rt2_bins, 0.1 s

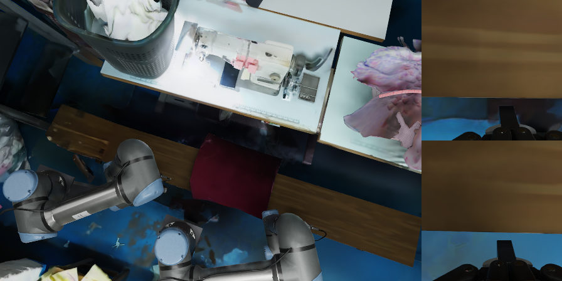R 213 -829 409, 25 -12 -96, 9 -99 14, 0. L 182 -84 409, 25 -11 -96, 9 -99 14, 0. Camera 170 -370 2155, 19 7 -98, 36 -93 0

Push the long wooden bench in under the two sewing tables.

0 129 128 128 128 128 128 255 129 128 128 128 128 128 255
